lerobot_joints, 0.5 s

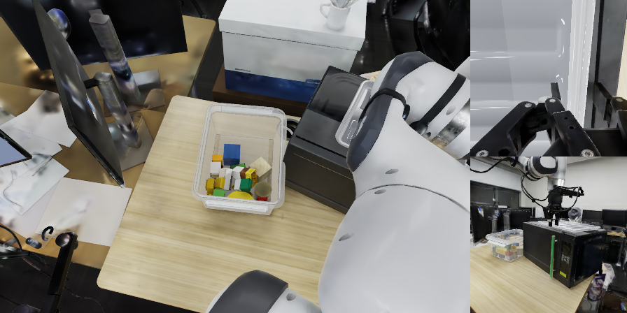R joints -12 27 -13 -81 8 108 -100, 646 -259 272, 0 0 -100, -97 25 0, 39. Camera 244 18 889, 46 13 -88, 27 -96 0
{"j1.pos": -12.0, "j2.pos": 27.3, "j3.pos": -13.0, "j4.pos": -81.3, "j5.pos": 7.7, "j6.pos": 108.2, "j7.pos": -100.5, "grip.pos": 45}

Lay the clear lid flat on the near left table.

{"j1.pos": -11.8, "j2.pos": 26.6, "j3.pos": -13.3, "j4.pos": -82.2, "j5.pos": 7.4, "j6.pos": 108.3, "j7.pos": -100.5, "grip.pos": 46}
